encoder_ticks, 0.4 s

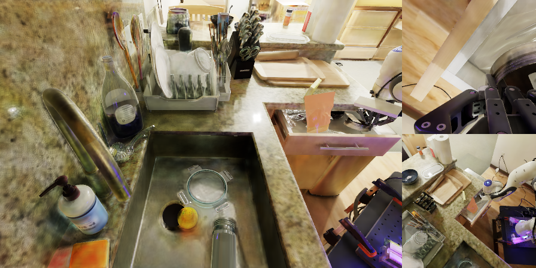R joints -60 26 14 -132 -43 151 80, 344 -376 -52, -16 -18 -97, 99 -2 -15, 7. Camera 267 618 494, 58 -44 -68, -59 -81 2
1371,2338,2202,546,1564,3768,2961,7

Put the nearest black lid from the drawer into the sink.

1289,2268,2301,571,1781,3550,2719,0
